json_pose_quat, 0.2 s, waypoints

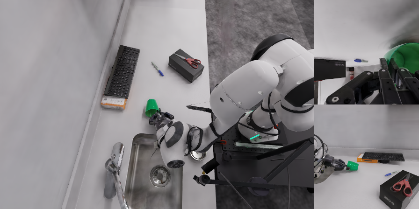R 541 -11 194, 23 -85 -48, 97 25 1, 5. Camera 529 369 1030, 3 -45 -89, -100 -7 0
{"arm": {"position": [0.541, -0.011, 0.194], "rotation": [0.408, 0.529, 0.678, -0.308], "gripper": 0.005}}

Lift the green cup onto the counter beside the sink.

{"arm": {"position": [0.539, -0.009, 0.197], "rotation": [0.405, 0.530, 0.680, -0.305], "gripper": 0.033}}
